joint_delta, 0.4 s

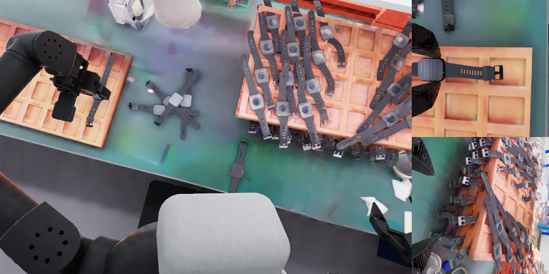R joints 32 -8 -59 -140 -1 43 77, 270 -443 235, 75 31 -59, 38 -92 1, 92. L joints -69 68 -82 -78 -64 -68 -31, 386 440 79, 1 1 -100, 0 100 1, 38. Camera 156 24 1122, 17 4 -98, 24 -97 0

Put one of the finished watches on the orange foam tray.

L534482510526431514560462
